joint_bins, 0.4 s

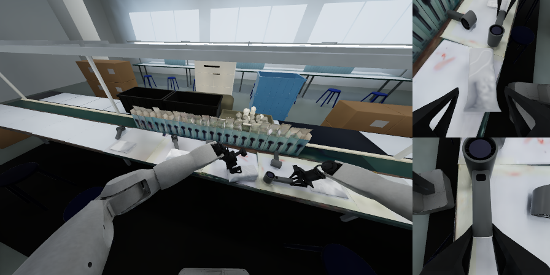R joints -48 -74 75 78 -31 1 57, 534 -472 51, 13 53 -84, 97 -24 0, 33. L joints 56 25 -74 -83 30 37 39, 598 -138 123, 5 -67 -74, -100 -8 0, 89. Torso joints -307. Base. Camera 155 61 724, 77 0 -64, 1 -100 1

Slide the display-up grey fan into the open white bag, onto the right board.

129 128 129 126 128 131 128 0 129 127 121 129 132 125 124 252 128 128 128 128
